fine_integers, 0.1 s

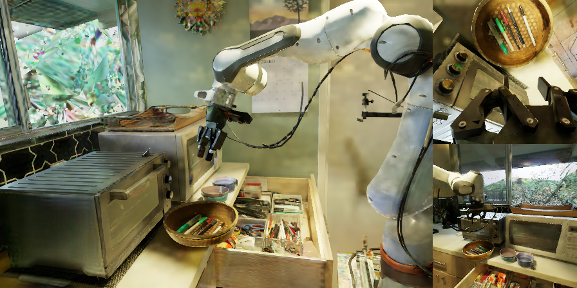R 562 -61 499, 25 31 -92, -80 60 -1, 52. Camera 190 756 741, 36 -90 -22, -93 -36 -5
56193,-6070,49855,-12320,24737,2421,5239

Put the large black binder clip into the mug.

59828,-6502,55420,-9701,26576,1610,5184
